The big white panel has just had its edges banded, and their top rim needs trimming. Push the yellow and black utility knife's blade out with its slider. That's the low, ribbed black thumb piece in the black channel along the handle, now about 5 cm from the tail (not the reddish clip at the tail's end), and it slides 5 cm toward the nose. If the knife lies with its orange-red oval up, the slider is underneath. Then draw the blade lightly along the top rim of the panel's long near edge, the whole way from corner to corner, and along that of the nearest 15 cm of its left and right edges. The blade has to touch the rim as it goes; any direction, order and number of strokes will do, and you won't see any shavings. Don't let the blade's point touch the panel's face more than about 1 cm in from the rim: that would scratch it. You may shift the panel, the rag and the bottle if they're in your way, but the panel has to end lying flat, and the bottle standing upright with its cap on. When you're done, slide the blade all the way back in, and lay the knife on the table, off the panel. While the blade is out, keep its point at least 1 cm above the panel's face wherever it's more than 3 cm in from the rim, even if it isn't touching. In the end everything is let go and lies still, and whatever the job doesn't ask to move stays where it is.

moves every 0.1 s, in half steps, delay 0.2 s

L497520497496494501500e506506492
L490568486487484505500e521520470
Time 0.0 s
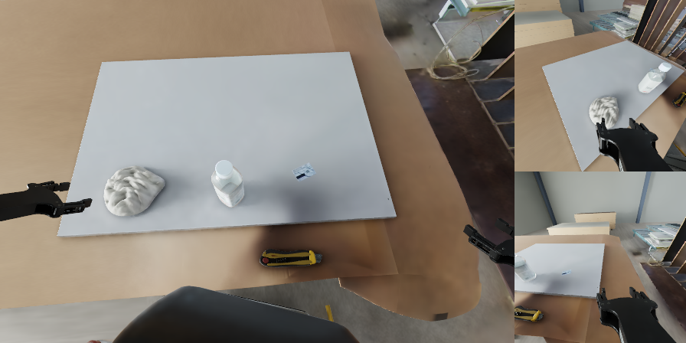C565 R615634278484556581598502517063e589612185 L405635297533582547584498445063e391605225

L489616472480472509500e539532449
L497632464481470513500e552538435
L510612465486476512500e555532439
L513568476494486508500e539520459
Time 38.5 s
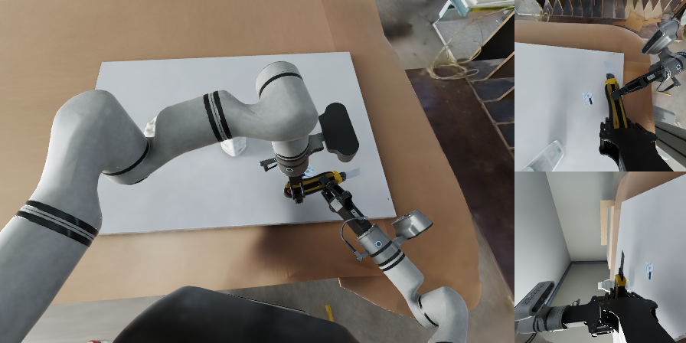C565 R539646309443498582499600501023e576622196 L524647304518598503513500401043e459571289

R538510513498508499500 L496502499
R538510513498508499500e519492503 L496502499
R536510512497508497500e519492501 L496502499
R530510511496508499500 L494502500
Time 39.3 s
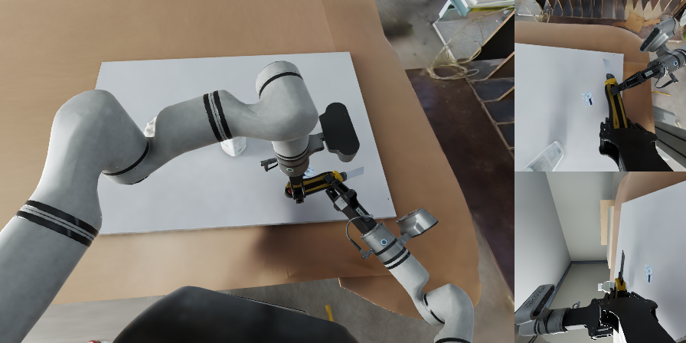C565 R542646310442498582499600501023e579621197 L525647304518598503513500401043e459571289

R525512510498508499500 L494504500
R527512508496508499500 L494504500
R527510508496508499500 L494502500
R527510508498508499500 L494502500
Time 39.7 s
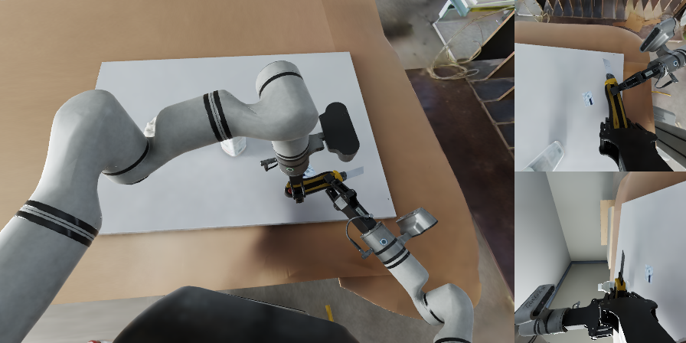C565 R542646310442498582499600502023e579621197 L525647304518598503513500401043e459571289

R525512508498508499500 L494504500
R525512508498508499500 L494504500
R525512508496508499500 L494504500
R525510508496508499500 L494504500
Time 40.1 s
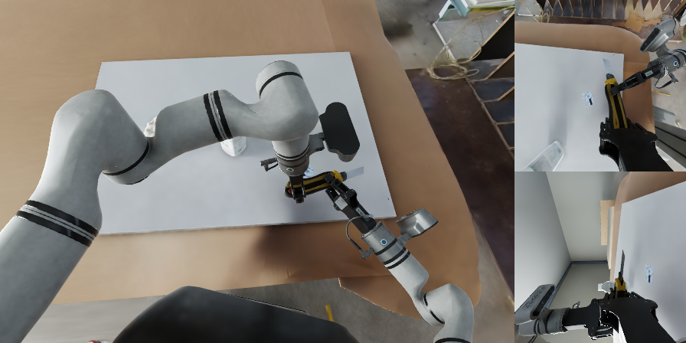C565 R542646310443498582499600502023e579621197 L525647304518598503513500401043e459571289

R516506506496508499500 L496502499
R505502503498508499500 L500500500
R502500500498506499500
R504502501 L502500500502500485490
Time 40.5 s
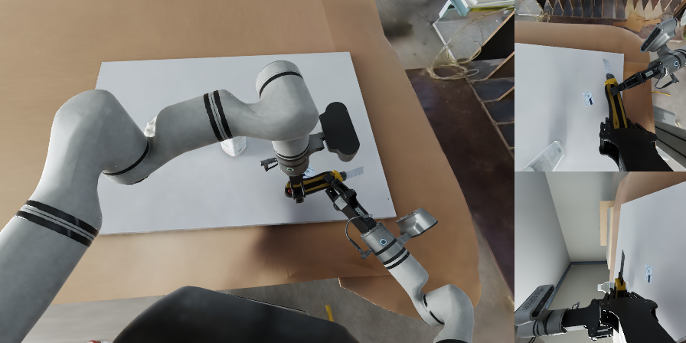C565 R542646310443499582499600501024e578621196 L525647304517598503513500401043e458572289

R506502500 L506500500504500468490
R507502502 L506500500502498460490
R507502502 L507498502504498460490
R507504502 L506496500504498460490
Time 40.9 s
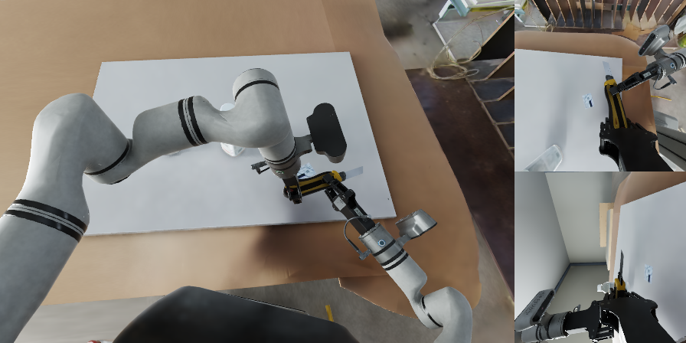C565 R541646310444500583500600500023e578621195 L524647303529596504513501401044e449576290

R509504502 L506496500504498460490
R509504502 L507496502504500460490
R509504502 L507494502504500460490
R507502502 L506494500504498460490
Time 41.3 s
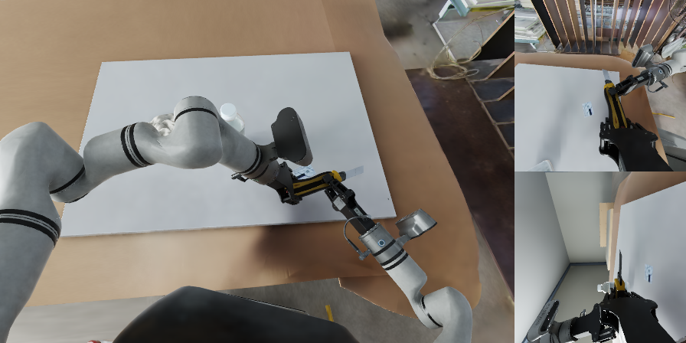C565 R541646310444500583500600500023e578621195 L524647303553584507513500401044e429587287

R505502503 L506494500504498460490
R504502501 L506494500504498460490
Re510496499 L506492500504498458490
Re511496501 L504492501504498458490
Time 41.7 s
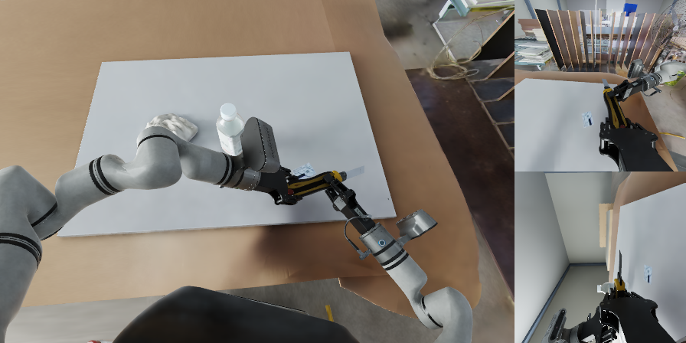C565 R542647310445500583500600500023e578621195 L525647304574567510512501401044e415599276

L504492501502496458490
R500498502500500500514 L503494503498494476490
R500498502500500500512 L503494505496494491490
R493494498502498501509 L504492507
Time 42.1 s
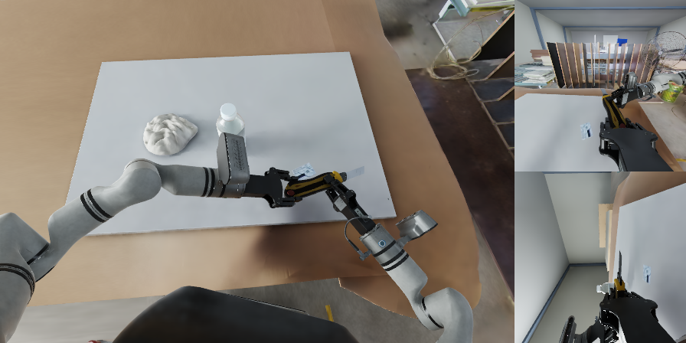C565 R543647310446501584500600499024e579621194 L525647303588546511512501401044e409609262

R489494497 L506492507
R491496498 L506492507
R494496500 L504492507
R506496492 L503496503
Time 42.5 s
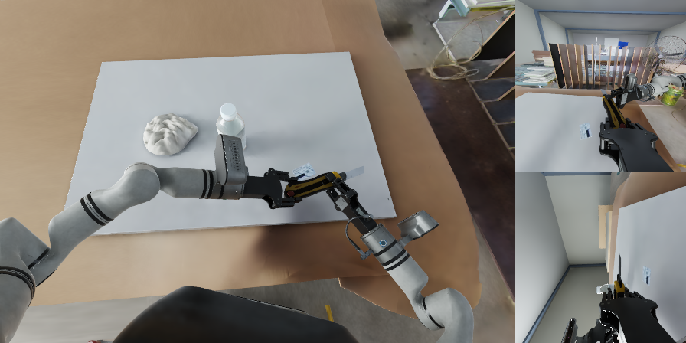C565 R543647310446500584500600499034e579621194 L525646303589545511513500401044e409610261

R516498483 L503498503
R526502479
R530504480
R530502480
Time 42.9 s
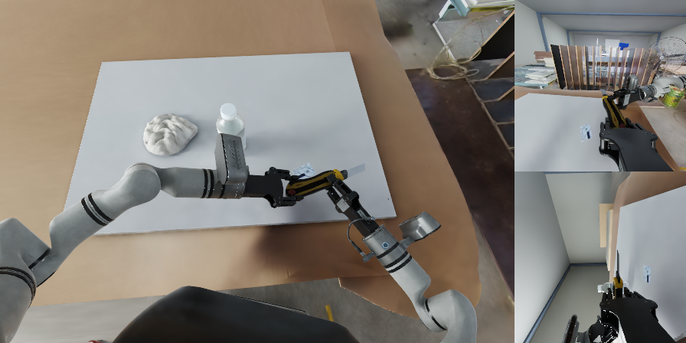C565 R544646308445499583499600500034e580620194 L526646303589544512514500401044e409610261

R528502481
R521504486
R520502482500500498510 L509502504500500502490
R521498478500500500510 L518502506501498506490
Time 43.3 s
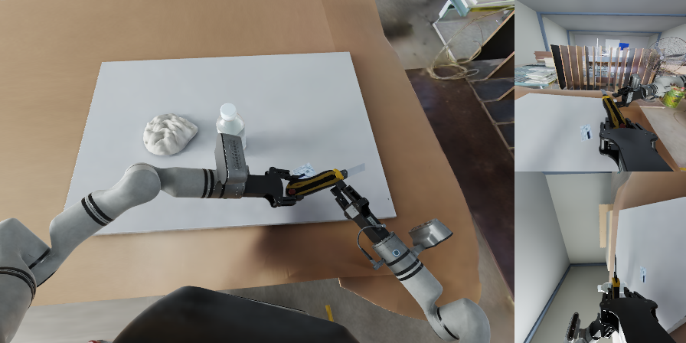C565 R548646305445500584499600500034e582619191 L526646304589544512514500401044e409610261

R525496475500500500506 L524502506500498506490
R523498476 L526502504501498506490
R525498475 L524504506500496508490
R523498476 L526502504502498508490
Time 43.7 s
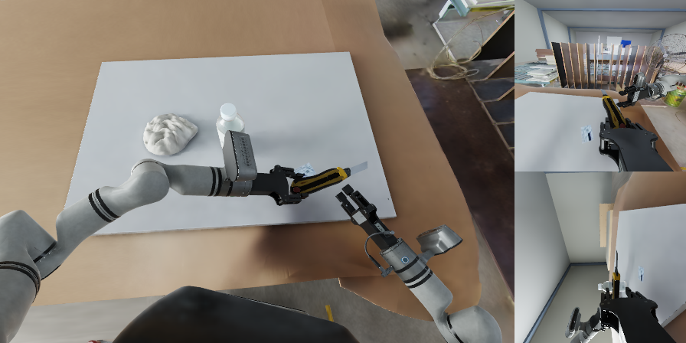C565 R552646301444499583500600500044e583618189 L529646305587547514516499401044e412609264

R518498481 L521500503
R516492483500498500500 L519504501501500504490
R520488481500496500500 L520506505498498507490
R524488480 L524504504500498508490
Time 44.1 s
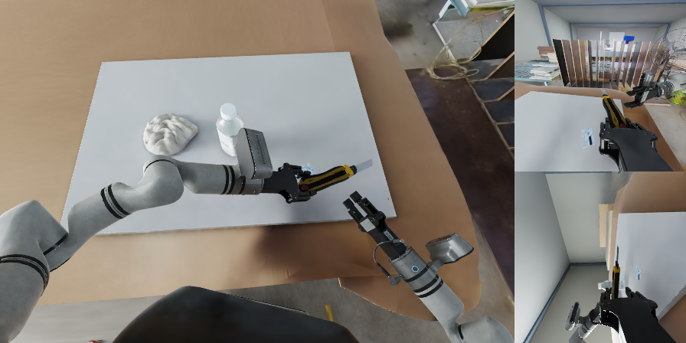C565 R555645297444500583500600500044e584616187 L533647307585550516518501402044e416608268

R522488480500496500500 L524504506500498508490
R522486480 L524504506500498508490
R524486481500496498500 L524504506500498506490
R517490485 L519502503501498504490
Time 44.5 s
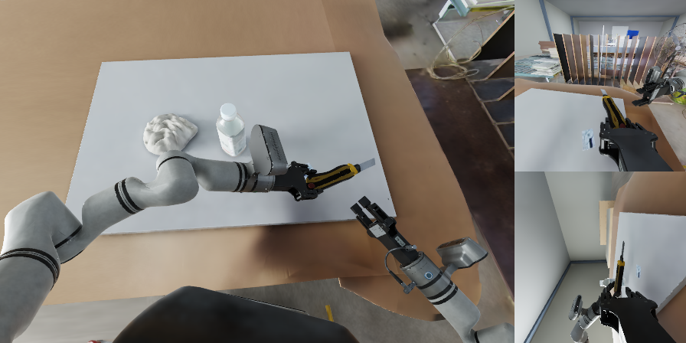C565 R558642293441500581499600500044e587614186 L538648308582555517520500402044e421608271

R517490485500498500500 L518502506499498504490
R518488481500496500500 L520502507500496506490
R524486480500496500500 L525502508500496506490
R524484481500496500500 L526504506500498508490
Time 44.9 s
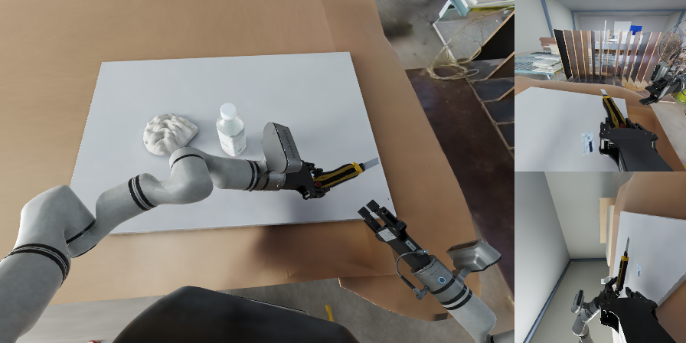C565 R561640290439500579500600500044e590612185 L542648309579558519523500403044e427607273

R521484484500496500500 L523502509500498508490
R521482484500496500500 L524500506500498506490
R517488487 L517502504
R517488487500496498500 L517502504499498504490
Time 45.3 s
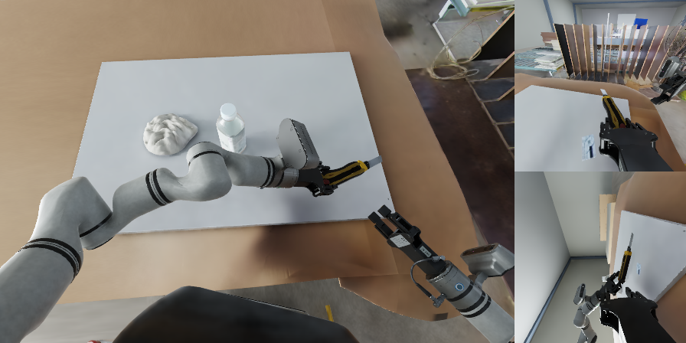C565 R565637286437500577499600500044e593609185 L547649311576562520525501403044e434606276

R518486483 L521504509500496506490
R520482482500496500500 L525502508500496506490
R522484480500496500500 L524502506500496506490
R522484482500494500500 L524502506500498508490
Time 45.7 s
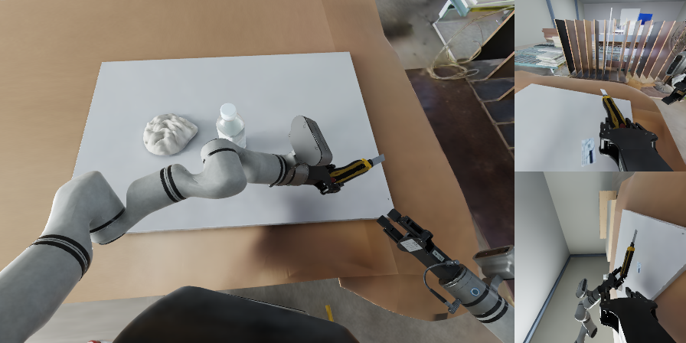C565 R568634283434500575500600500044e596606185 L550650313573565521527501404044e440604278

R521482484 L524502506500498508490e535472518
R515486488502496500500 L520500505e522474515
R515486486 L518502506501498504490
R517484485500496500500 L517504508500496506490
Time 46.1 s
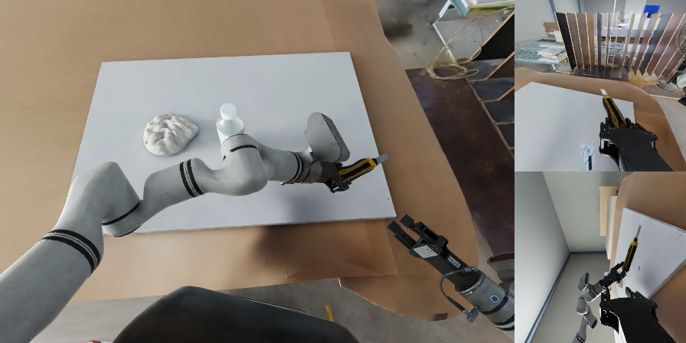C565 R572631279432500573500600499044e599604185 L555650314570568523529502404044e447600280

R520484482500496500500 L522506505498498507490
R521484484500496498500 L524504506499498504490
R519482485500496500500 L522504505500498506490
R519484485502496500500 L522502505e531470509
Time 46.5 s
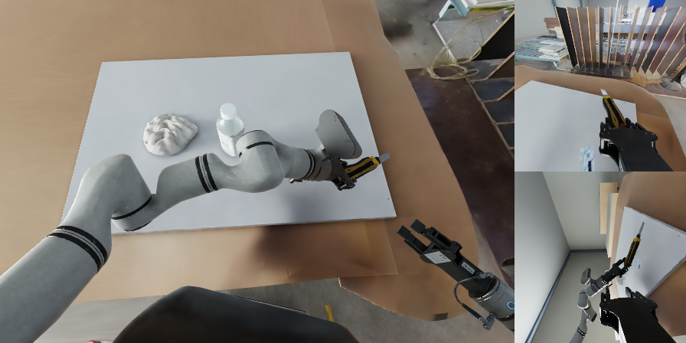C565 R574629276430500571500600499044e601602186 L559651315566571524532502405044e452597281

R517486485 L517502504499498504490e525470510
R511490493 L508500506
R509492494500498500500 L507502504
R510492491 L507508502499498502490
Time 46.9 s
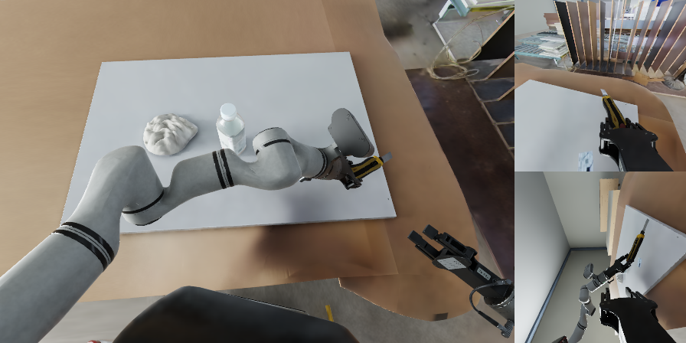C565 R577626273428500569500600500044e603600188 L563652316564573524533503405044e458593282

R512490491500496500500 L508510500
R512490491 L510506499
R508490492 L507506502500500502490e513482503
R508492492500498500500 L507504502e514480505
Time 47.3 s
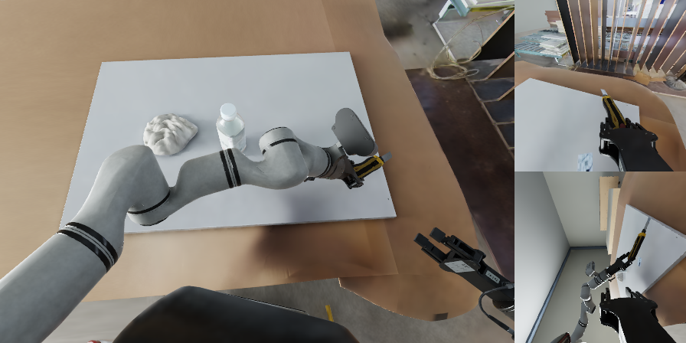C565 R579625271427500568500600500044e604598189 L564653317562574524534502406044e461591282

R511494493 L505502505500500502490
R509494496 L503504505
R507494494 L504504501500500502490
R507494494500498500500 L506504500
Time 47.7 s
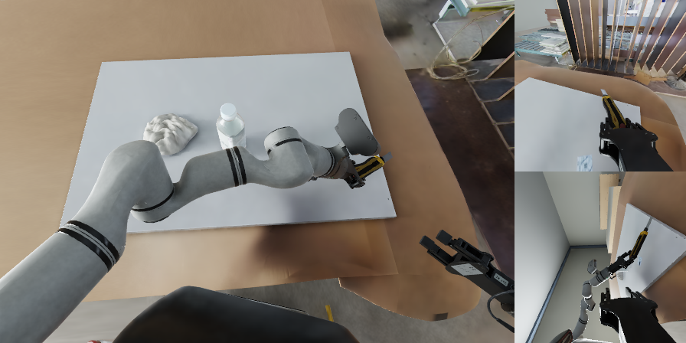C565 R581623270426500567500600499044e605597190 L565655318562575524534502406044e463589282

R507494496 L504502501
R505494497 L502504501500500502490e509486502
R503496495 L504502501e509484504
R505496497 L503500503
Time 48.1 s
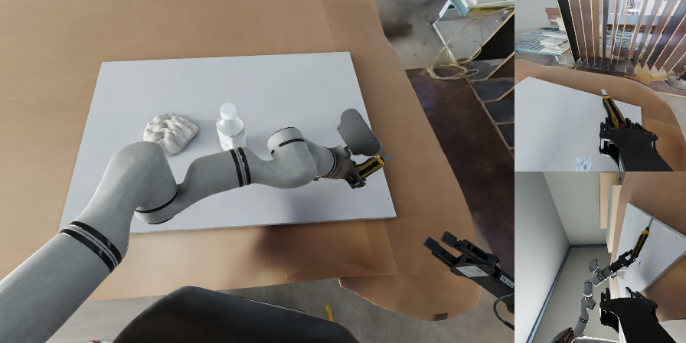C565 R582622269425500566500600500044e605597191 L566656318561575524535502406044e464589282

R505496495500498500500 L501502504
R507496494 L501504504
R505496497 L502504501500500502490
R505498495 L504502501
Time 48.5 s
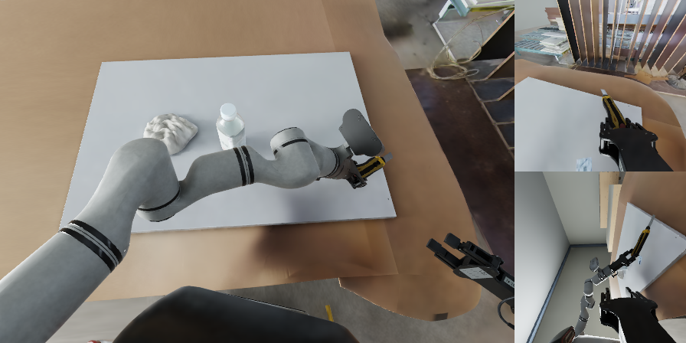C565 R582621268425500566499600499044e606596191 L567656318561576525535502406044e465587282

R503498495 L504502499
R505496495 L504504499500500502490e511486501
R505498497 L502502501e511484501
R503498497 L501498504
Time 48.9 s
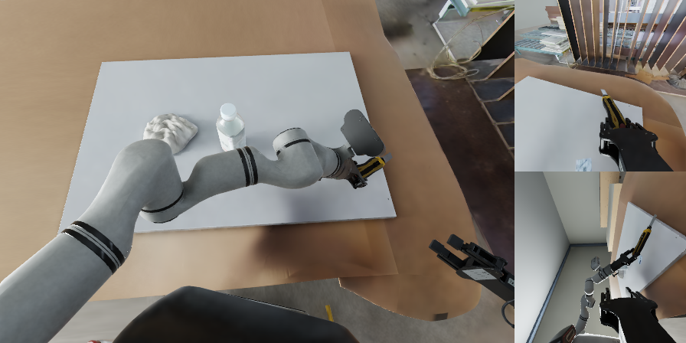C565 R583621268424500565500600500044e606596192 L567657318560576525535503407044e467586281

L499498504
Re502498508
Re502498508
hold
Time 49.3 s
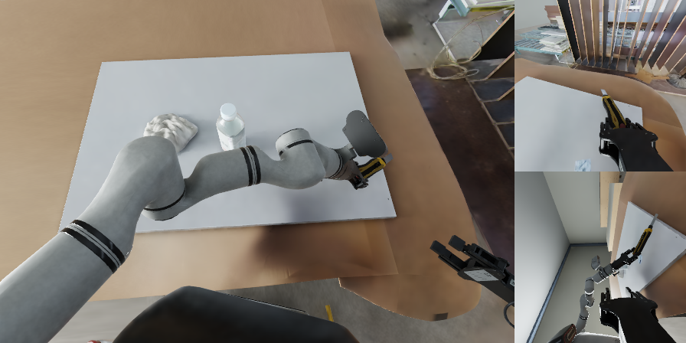C565 R583620267424500565500600500044e606596192 L568657318560576525535503406044e468585281

hold
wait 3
L494512500499500502490
L489524499
L493520496
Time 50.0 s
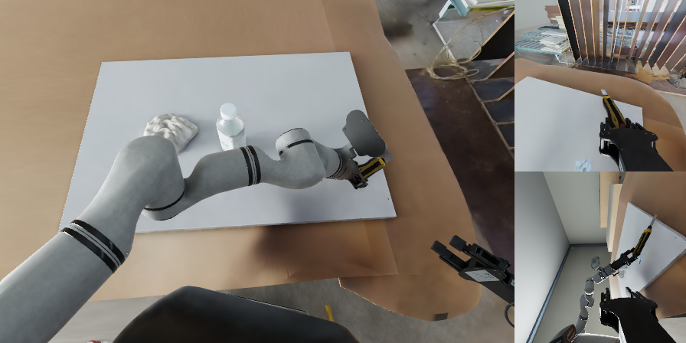C565 R584620267424500565500600499044e607595192 L568657318559577525536503407044e468585281

L495516495499502504490
L495514497
L497516495
L495516495499502502490
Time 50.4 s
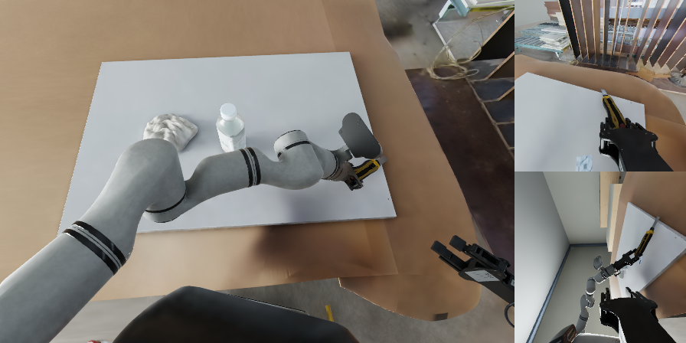C565 R583620267424500565500600499044e607595192 L566660318558578525536503407044e468586281

L493516498e502494501
L493516496
L496510484499502502490
L499504473494500501490
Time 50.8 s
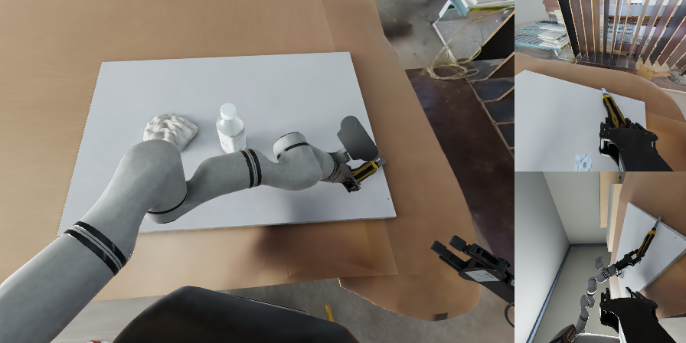C565 R583620267424500565500600499044e607595192 L565663318557579524535503407044e468586281

L500502467494500501490
L498502469494500501490
L498504476
L498504476496500501490
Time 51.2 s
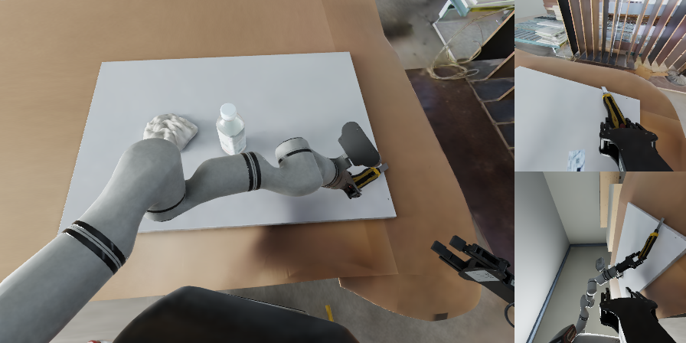C565 R583620267424500565500600499044e607595192 L565664313556580521536500407044e468585281

L497502472497500503490e499488504
L496502468495500503490e501486506
L500500467
L500502475496502501490
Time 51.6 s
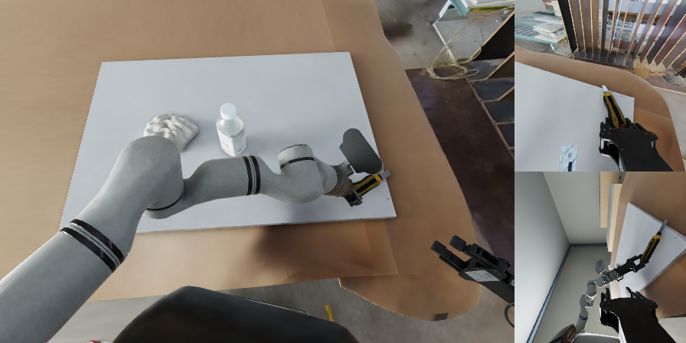C565 R583620267424500565500600499044e607595192 L565664308555581519536497407044e467585282

L498502476499504502490
L497500474497504503490
L500500467497504503490
L498500468497504503490
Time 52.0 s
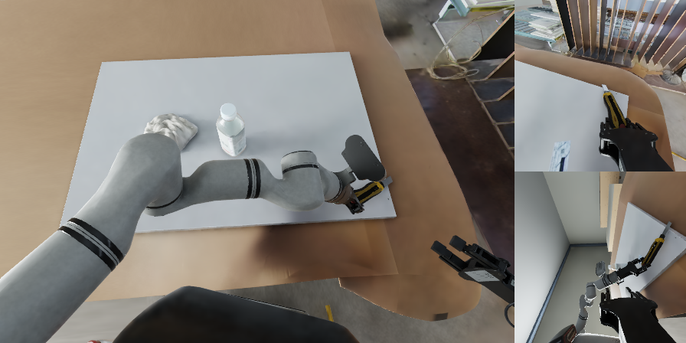C565 R583620267424500565500600499044e607595192 L565664302555582517535496407044e467584282

L500500475
L499502480499504502490e505486503
L497502474497506503490e505484503
L498500468497506503490
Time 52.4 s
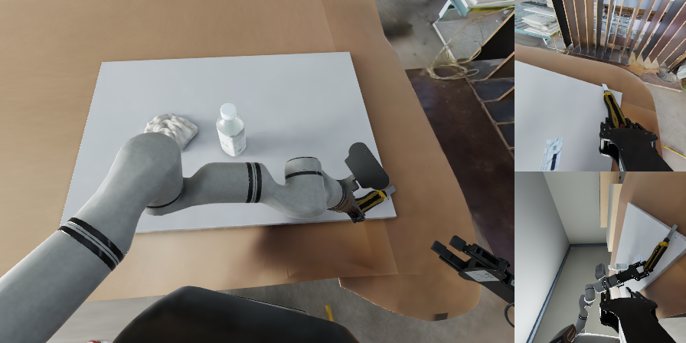C565 R583620267424500565500600499044e607595192 L565664297554583514533494406044e468583282

L498500469497506503490
L498500469497508505490
L496500466497510505490
L497500464499510504490
